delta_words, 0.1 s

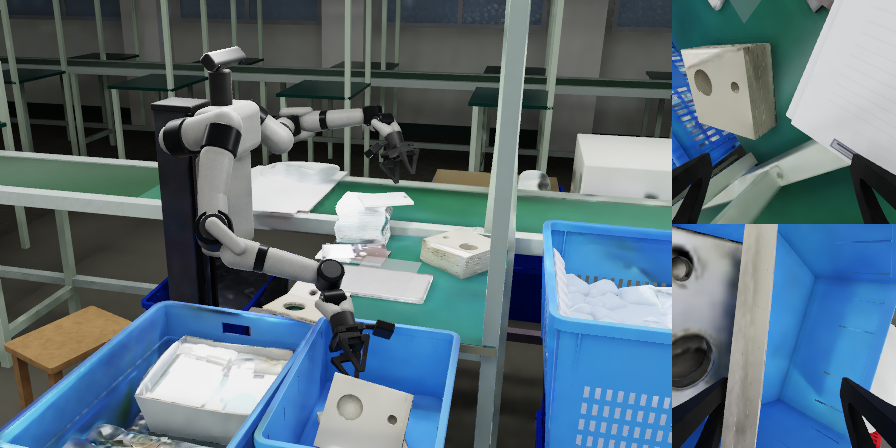R 44 804 1283, 24 58 -77, 17 -81 -56, 69. L 208 601 2079, 25 85 -47, -46 53 71, 88. Camera 812, 0 34 94, 100 0 0

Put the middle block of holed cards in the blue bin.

R left 1 down 27 away 3 tipaway 10 tipleft 3 open 21 L right 55 down 13 near 15 tipaway 4 ccw 5 tipleft 1 open 2
